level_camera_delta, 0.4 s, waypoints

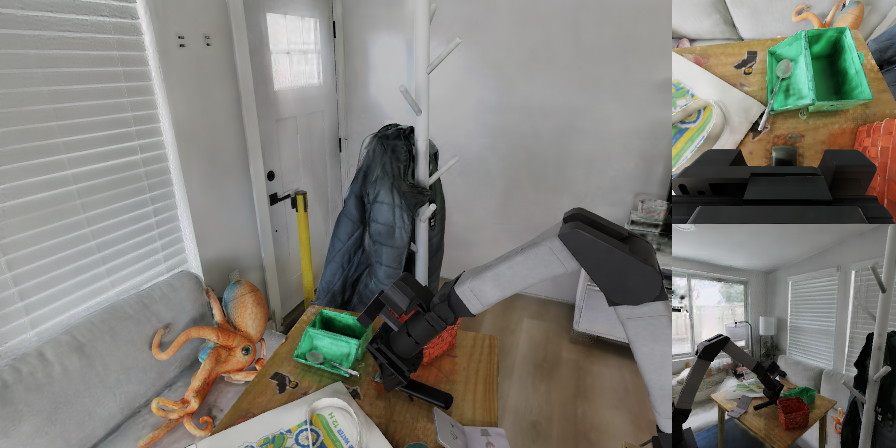R 80 602 638, -53 80 29, 49 1 87, 35. Camera 623, -2 36 93, 100 6 0

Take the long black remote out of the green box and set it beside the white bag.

R501507499499501498489
